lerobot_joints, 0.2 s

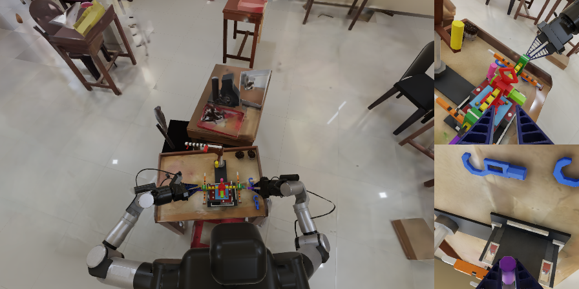R joints -24 -41 5 -91 -74 74 4, 431 -194 119, 30 52 -80, -93 0 -36, 14. L joints -20 74 -19 -110 127 42 132, 400 130 283, 35 -86 -38, -80 -48 36, 22. Camera 51 19 1338, 50 -1 -87, -4 -100 -2
{"right_j1.pos": -24.5, "right_j2.pos": -41.4, "right_j3.pos": 4.9, "right_j4.pos": -91.0, "right_j5.pos": -73.9, "right_j6.pos": 74.4, "right_j7.pos": 3.6, "right_grip.pos": 13, "left_j1.pos": -20.1, "left_j2.pos": 73.8, "left_j3.pos": -18.8, "left_j4.pos": -109.7, "left_j5.pos": 127.1, "left_j6.pos": 41.7, "left_j7.pos": 132.1, "left_grip.pos": 22}

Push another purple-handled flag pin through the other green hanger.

{"right_j1.pos": -24.3, "right_j2.pos": -41.0, "right_j3.pos": 5.5, "right_j4.pos": -92.1, "right_j5.pos": -72.5, "right_j6.pos": 74.1, "right_j7.pos": 5.4, "right_grip.pos": 0, "left_j1.pos": -20.1, "left_j2.pos": 73.8, "left_j3.pos": -18.8, "left_j4.pos": -109.7, "left_j5.pos": 127.1, "left_j6.pos": 41.7, "left_j7.pos": 132.1, "left_grip.pos": 22}
